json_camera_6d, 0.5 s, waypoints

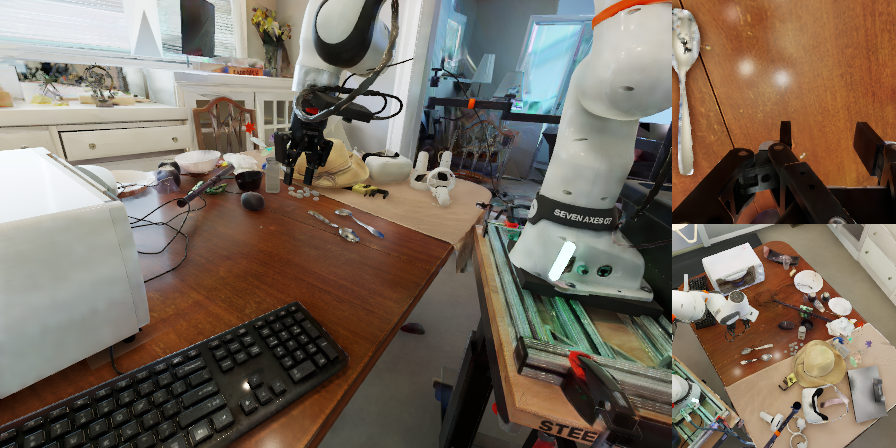R -81 -94 694, -21 93 31, -70 8 -71, 50. Camera 356, 8 -91 -42
{"arm": {"position": [-0.081, -0.094, 0.694], "rotation": [0.678, 0.370, -0.635, -0.704, 0.079, -0.705], "gripper": 0.050}}

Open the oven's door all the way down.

{"arm": {"position": [-0.242, -0.101, 0.554], "rotation": [0.728, 0.325, -0.603, -0.625, -0.046, -0.779], "gripper": 0.050}}
